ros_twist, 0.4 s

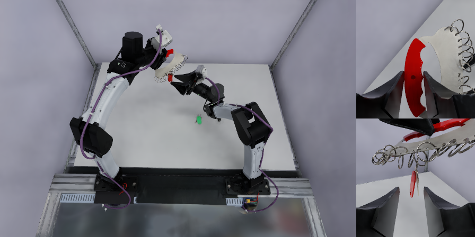R 422 37 256, 35 87 34, 93 -37 0, 39. L 478 92 347, 73 -60 -33, -69 -66 -31, 29. Camera -165 4 955, 48 2 -88, 2 -100 -1

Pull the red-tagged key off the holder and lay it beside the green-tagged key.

right_twist: {linear: {x: 0.008, y: 0.018, z: -0.001}, angular: {x: 0.02, y: 0.01, z: 0.01}}
right_gripper: {position: 0.040}
left_twist: {linear: {x: 0.000, y: 0.000, z: 0.000}, angular: {x: 0.00, y: 0.00, z: 0.00}}
left_gripper: {position: 0.000}
